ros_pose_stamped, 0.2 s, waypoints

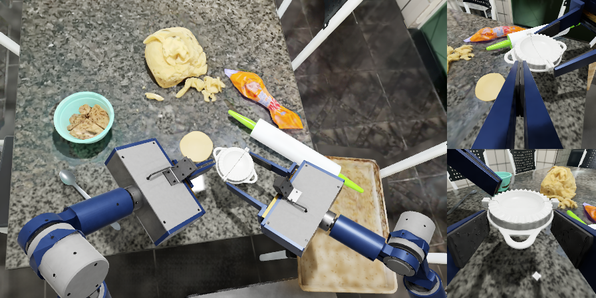R 456 72 90, 67 67 -33, 71 -71 0, 71. L 470 149 112, 38 -73 -57, -89 -45 -2, 0. Camera 290 222 695, 34 -18 -92, -15 -98 13
right_pose: {position: {x: 0.4557, y: 0.0723, z: 0.0896}, orientation: {x: -0.754, y: -0.313, z: -0.533, w: 0.220}}
right_gripper: {position: 0.0714}
left_pose: {position: {x: 0.4701, y: 0.1492, z: 0.1116}, orientation: {x: 0.753, y: -0.467, z: 0.399, w: 0.235}}
left_gripper: {position: 0.0000}

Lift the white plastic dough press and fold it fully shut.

right_gripper: {position: 0.0658}
left_pose: {position: {x: 0.4705, y: 0.1514, z: 0.0986}, orientation: {x: 0.742, y: -0.482, z: 0.396, w: 0.247}}
